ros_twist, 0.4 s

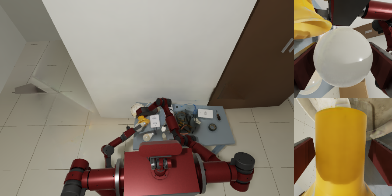R 555 92 54, 8 52 -85, 25 -84 -48, 70. L 408 109 148, 60 -77 -21, -14 -36 92, 57. Camera -166 41 1382, 56 -1 -83, -5 -100 -3

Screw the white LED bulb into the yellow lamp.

right_twist: {linear: {x: 0.000, y: 0.004, z: 0.002}, angular: {x: 0.00, y: 0.00, z: 0.00}}
right_gripper: {position: 0.010}
left_twist: {linear: {x: 0.000, y: 0.000, z: 0.000}, angular: {x: 0.00, y: 0.00, z: 0.00}}
left_gripper: {position: 0.017}
